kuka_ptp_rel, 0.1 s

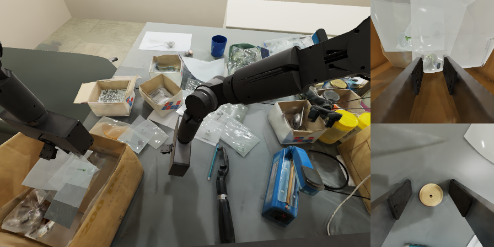R joints 8 112 119 59 -27 35 -36, 410 13 14, 3 22 -98, 99 -15 0, 58. L joints -43 62 40 -106 60 -69 -38, 396 278 148, 5 5 -100, 36 93 6, 25. Torso joints 501. Base. Head -3 54. Camera 153 -8 585, 59 -4 -81, -7 -100 0

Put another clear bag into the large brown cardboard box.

R: PTP_REL {A1 -0.09, A2 0.12, A3 0.03, A4 -0.52, A5 -0.19, A6 0.78, A7 0.02}
R: GRIP(52.3)
L: PTP_REL {A1 0.19, A2 0.04, A3 0.15, A4 -0.21, A5 0.36, A6 0.40, A7 -0.22}
L: GRIP(41.8)
